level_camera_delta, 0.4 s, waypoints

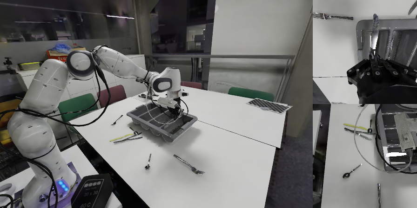R 99 482 784, 6 100 3, -70 2 71, 9. Camera 650, -3 42 91, 100 7 0

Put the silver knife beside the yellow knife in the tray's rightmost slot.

R514513525501500501491
